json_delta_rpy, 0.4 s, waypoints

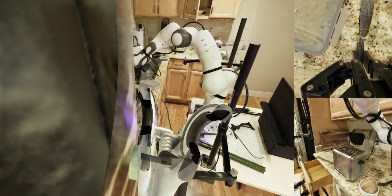R 639 -255 85, 2 -2 -100, -5 100 -2, 15. Camera 118 853 759, 30 -77 -57, -93 -36 0

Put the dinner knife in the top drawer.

{"arm": {"position": {"x": -27.6, "y": 17.9, "z": 25.4}, "rotation": {"roll": 1.5, "pitch": 1.0, "yaw": 0.1}, "grip": 0.00}}
